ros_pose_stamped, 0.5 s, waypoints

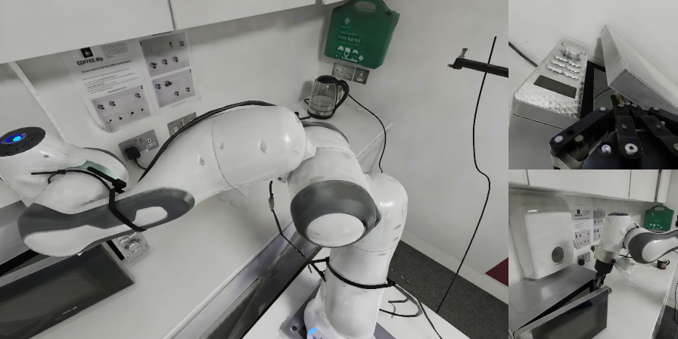R 511 416 239, 21 9 -97, -43 90 -1, 0. Camera -16 332 770, 54 -51 -67, -70 -72 -1
pose: {position: {x: 0.5111, y: 0.4155, z: 0.2386}, orientation: {x: -0.221, y: 0.968, z: 0.023, w: 0.114}}
gripper: {position: 0.0000}

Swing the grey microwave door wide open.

pose: {position: {x: 0.4308, y: 0.4377, z: 0.2415}, orientation: {x: -0.216, y: 0.968, z: 0.028, w: 0.125}}
gripper: {position: 0.0002}
